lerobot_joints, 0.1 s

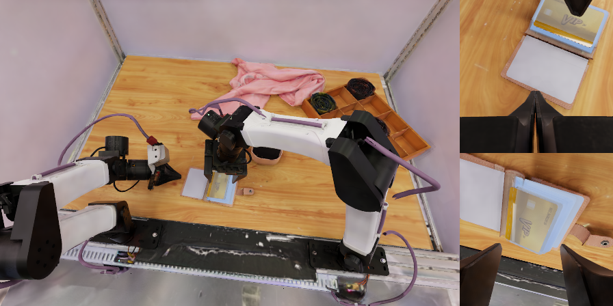R joints 59 113 84 -49 -2 52, 175 53 65, 8 20 -98, 14 -97 -19, 65. L joints 8 62 12 -16 64 63, 174 187 49, 29 -87 -40, -95 -33 1, 0. Camera -116 -3 714, 50 5 -86, 11 -99 0
{"right_j1.pos": 59.3, "right_j2.pos": 113.3, "right_j3.pos": 84.2, "right_j4.pos": -48.8, "right_j5.pos": -1.6, "right_j6.pos": 51.6, "right_grip.pos": 74, "left_j1.pos": 7.6, "left_j2.pos": 62.0, "left_j3.pos": 12.2, "left_j4.pos": -16.1, "left_j5.pos": 63.8, "left_j6.pos": 62.9, "left_grip.pos": 0}

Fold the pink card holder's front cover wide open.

{"right_j1.pos": 59.2, "right_j2.pos": 118.6, "right_j3.pos": 91.6, "right_j4.pos": -57.2, "right_j5.pos": -1.3, "right_j6.pos": 61.1, "right_grip.pos": 79, "left_j1.pos": 7.4, "left_j2.pos": 62.5, "left_j3.pos": 12.7, "left_j4.pos": -16.4, "left_j5.pos": 64.8, "left_j6.pos": 63.4, "left_grip.pos": 0}
